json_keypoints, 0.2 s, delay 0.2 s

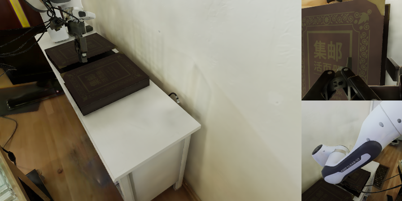R 511 185 92, -28 -40 -87, 14 88 -45, 59. Camera 182 -589 570, 50 52 -69, 70 -72 -3
{"arm": {"points": [544.9, 232.7, 196.3, 505.3, 150.1, 109.3, 516.5, 219.6, 73.9]}}

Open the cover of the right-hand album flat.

{"arm": {"points": [547.1, 238.5, 193.2, 504.9, 155.2, 108.3, 517.9, 223.2, 71.3]}}
